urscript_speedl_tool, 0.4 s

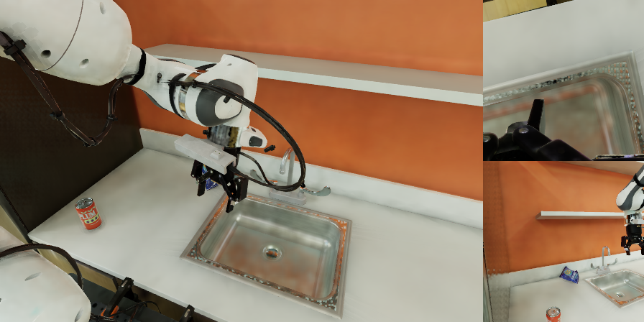R -67 477 511, -19 97 -18, -82 -5 58, 88. Camera 731, 0 56 83, 100 0 0

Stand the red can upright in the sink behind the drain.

speedl(in_tool([0.030, 0.135, 0.054, 0.02, -0.14, -0.16]), a=5)
rq_move(0)
